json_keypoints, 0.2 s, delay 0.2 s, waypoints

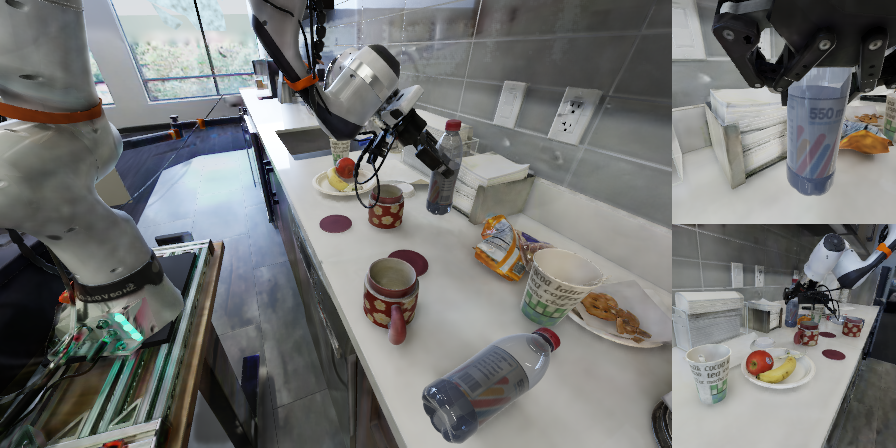R 706 88 156, 66 -37 -66, -50 -86 -1, 64. Camera 316 -445 412, 17 81 -56, 97 -22 -4
{"arm": {"points": [627.6, 132.6, 235.0, 727.3, 124.3, 156.7, 685.3, 51.9, 155.5]}}

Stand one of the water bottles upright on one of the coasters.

{"arm": {"points": [628.3, 130.7, 240.5, 715.9, 105.0, 159.6, 693.9, 66.9, 159.8]}}
